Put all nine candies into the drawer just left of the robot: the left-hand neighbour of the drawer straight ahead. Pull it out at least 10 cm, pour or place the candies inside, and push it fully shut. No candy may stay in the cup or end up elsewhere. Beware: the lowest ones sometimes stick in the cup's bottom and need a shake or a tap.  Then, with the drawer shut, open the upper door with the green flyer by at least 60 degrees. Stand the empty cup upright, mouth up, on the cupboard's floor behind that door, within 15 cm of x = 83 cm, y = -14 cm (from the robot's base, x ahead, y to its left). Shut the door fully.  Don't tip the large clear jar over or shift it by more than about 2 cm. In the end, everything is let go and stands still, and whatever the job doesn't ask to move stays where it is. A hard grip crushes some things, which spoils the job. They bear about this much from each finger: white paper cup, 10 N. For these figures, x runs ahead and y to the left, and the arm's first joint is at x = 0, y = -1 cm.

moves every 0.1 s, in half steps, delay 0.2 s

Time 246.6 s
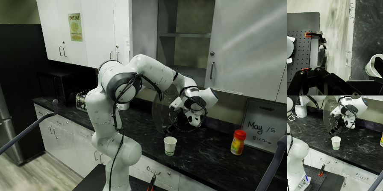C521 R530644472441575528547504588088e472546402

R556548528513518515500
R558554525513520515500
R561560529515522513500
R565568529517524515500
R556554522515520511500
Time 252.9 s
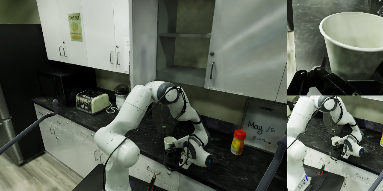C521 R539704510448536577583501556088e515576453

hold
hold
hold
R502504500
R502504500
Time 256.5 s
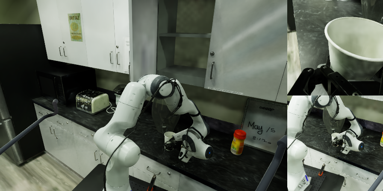C521 R538692510449537577583500555073e508566447

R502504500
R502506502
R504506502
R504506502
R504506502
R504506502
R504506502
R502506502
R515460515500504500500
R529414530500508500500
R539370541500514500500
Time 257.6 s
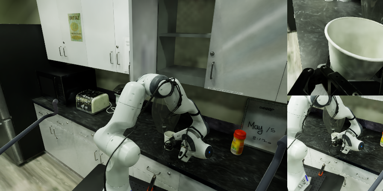C521 R538690509449538577584500555073e506564446

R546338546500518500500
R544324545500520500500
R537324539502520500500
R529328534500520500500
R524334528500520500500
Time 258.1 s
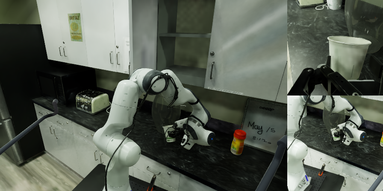C521 R545673516454538581587501549073e499557440

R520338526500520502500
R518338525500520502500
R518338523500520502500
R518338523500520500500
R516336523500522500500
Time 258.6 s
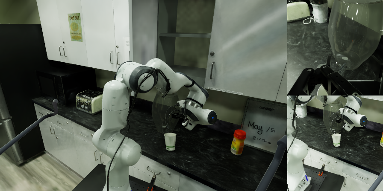C521 R553639524466537586593500536073e485548424

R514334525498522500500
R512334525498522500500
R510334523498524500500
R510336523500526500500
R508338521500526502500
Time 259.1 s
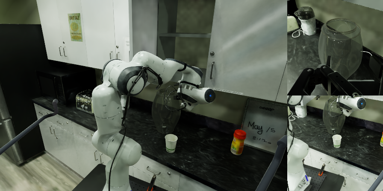C521 R557609529479537590597500523073e475545412

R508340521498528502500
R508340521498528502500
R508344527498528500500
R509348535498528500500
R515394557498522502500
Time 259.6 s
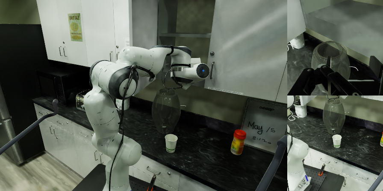C521 R559578533495537593600500505073e467545404

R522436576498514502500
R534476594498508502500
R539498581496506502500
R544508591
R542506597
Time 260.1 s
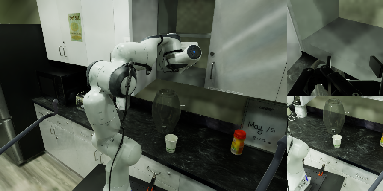C521 R559560541505536593600500495073e465545405

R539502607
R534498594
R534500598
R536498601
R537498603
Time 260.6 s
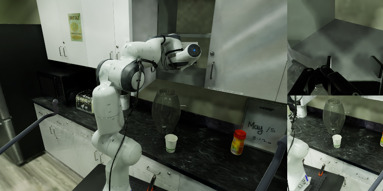C521 R564562555506538592600500493073e472545417

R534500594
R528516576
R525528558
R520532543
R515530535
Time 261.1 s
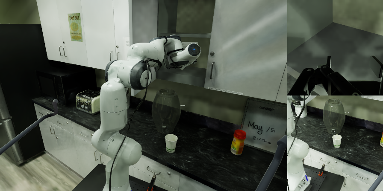C521 R568563569506538592600500493073e479547429

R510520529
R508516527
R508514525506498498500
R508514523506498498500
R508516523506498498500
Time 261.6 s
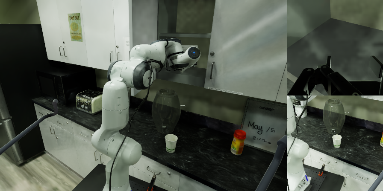C521 R570569573507540592600502492073e481548432

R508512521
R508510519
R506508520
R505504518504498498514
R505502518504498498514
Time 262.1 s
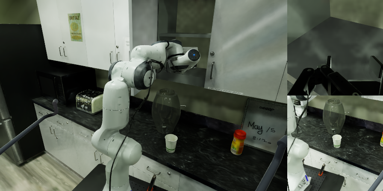C521 R570571574507539592600501492073e482549434

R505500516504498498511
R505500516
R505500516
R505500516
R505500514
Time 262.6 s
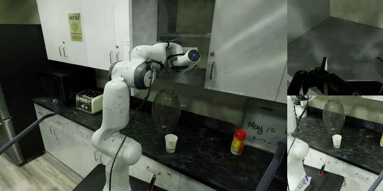C521 R570572574506539592600501492088e482549434

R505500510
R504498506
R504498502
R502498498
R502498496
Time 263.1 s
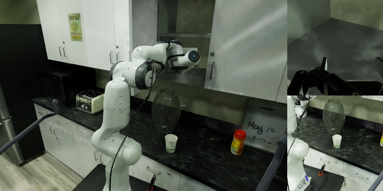C521 R571572577506538592600501493088e483550435

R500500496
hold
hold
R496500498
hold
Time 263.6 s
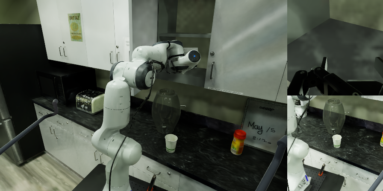C521 R571572576506538592600500493088e483550436

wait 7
R489496469
R483494439
R475492412
R473496420
R467498412
R462502407
R462504397
R467506416
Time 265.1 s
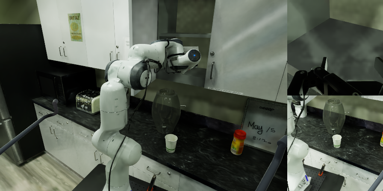C521 R570569567508537593600500491088e479547428

R467510410498494502500
R464516407496492500500
R465522396496492500500
R471520418496494500500
R474540422494488500500
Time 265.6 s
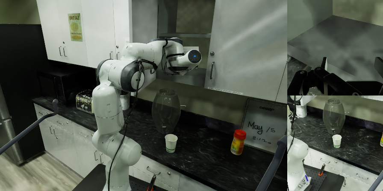C521 R566568552507537593600500492088e472545416

R476560426494484498500
R482580421492480499500
R489566437492484501500
R489568443494484500500
R490572449494482500500
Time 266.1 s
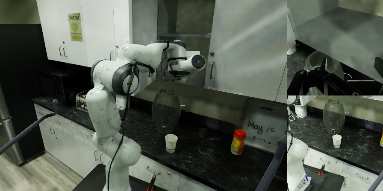C521 R563574539502538592600499499088e468544409

R490586447494478500500
R492570456494482500500
R497574460496484502500
R499582466496484502500
R501596466494482502500
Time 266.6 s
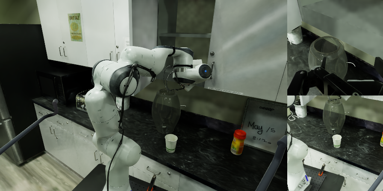C521 R563586531493541591600498508088e468545407

R504578474496486502500
R506580475496486504500
R506582477496484504500
R506592473498482504500
R506574479498486504500
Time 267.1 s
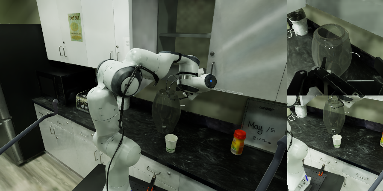C521 R563599526486543589599499516088e471545409

R506578477498488504500
R504582478498486504500
R502592474500484504500
R502574478500488504500
R504578476500488504500
